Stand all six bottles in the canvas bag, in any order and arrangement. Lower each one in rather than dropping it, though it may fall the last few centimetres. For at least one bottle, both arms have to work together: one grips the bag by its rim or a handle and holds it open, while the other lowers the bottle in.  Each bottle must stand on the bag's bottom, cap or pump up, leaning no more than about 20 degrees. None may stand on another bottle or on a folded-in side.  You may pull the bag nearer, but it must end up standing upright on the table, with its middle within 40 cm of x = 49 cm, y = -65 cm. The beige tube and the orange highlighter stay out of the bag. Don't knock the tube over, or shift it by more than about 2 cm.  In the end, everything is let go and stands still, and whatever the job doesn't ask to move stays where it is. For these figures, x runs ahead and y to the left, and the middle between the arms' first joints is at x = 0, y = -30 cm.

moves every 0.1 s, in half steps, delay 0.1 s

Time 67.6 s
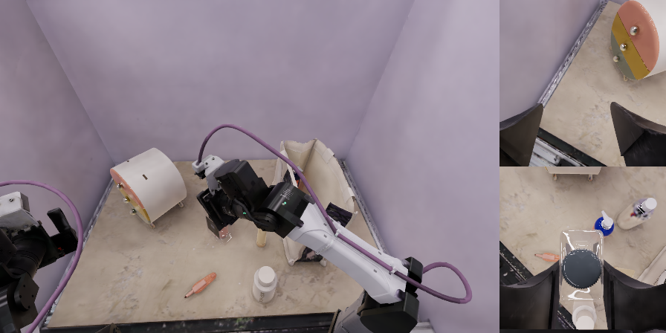C545 R481627340442560555568498574045 L384628317454542578586500551087

R578352552528526532490
R589346551532528532490
R565366543528520530490
R579358548532524530490
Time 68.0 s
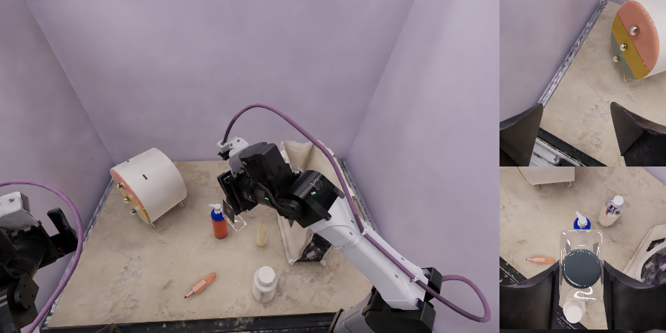C545 R494616346448555565577498564045 L384628317454542578586500551087

R591356549532526528490
R569372541530520526490
R581364548534522527490
R573378543532518522490
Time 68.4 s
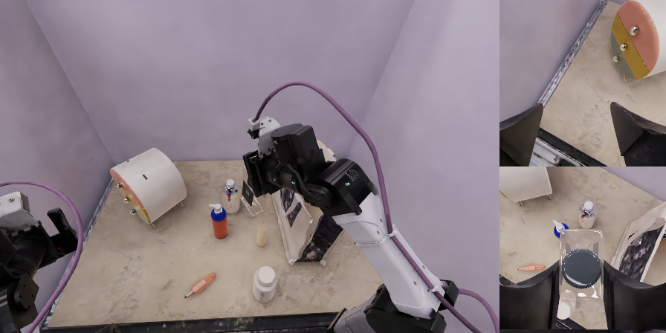C545 R507607352455550574585499553045 L384628317454542578586500551087

R575380544533518520490
R575380548533518518490
R549400542531510516490
R545412545529508514490
